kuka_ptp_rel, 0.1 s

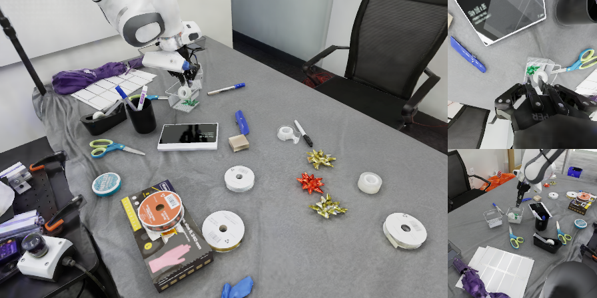R joints 0 31 9 -114 10 157 -34, 659 116 115, 20 17 -97, -52 85 4, 25. Camera 270 -721 611, 39 63 -67, 82 -57 -6

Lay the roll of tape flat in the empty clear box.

PTP_REL {A1 -0.44, A2 -0.02, A3 0.84, A4 -0.60, A5 0.73, A6 1.40, A7 -0.12}
GRIP(25.1)
